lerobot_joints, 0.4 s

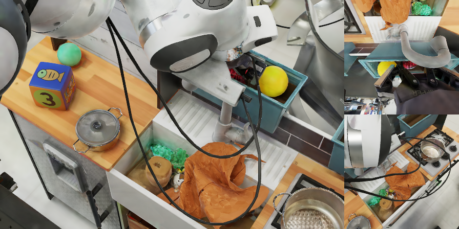R joints 4 61 -14 -77 37 159 -34, 804 -99 159, 39 2 -92, -4 100 1, 58. Camera 179 -400 941, 47 35 -81, 60 -80 0
{"j1.pos": 4.0, "j2.pos": 61.3, "j3.pos": -13.7, "j4.pos": -77.4, "j5.pos": 36.7, "j6.pos": 158.5, "j7.pos": -34.4, "grip.pos": 65}

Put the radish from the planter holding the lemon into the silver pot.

{"j1.pos": 4.1, "j2.pos": 62.1, "j3.pos": -14.2, "j4.pos": -76.0, "j5.pos": 35.8, "j6.pos": 157.4, "j7.pos": -33.1, "grip.pos": 65}
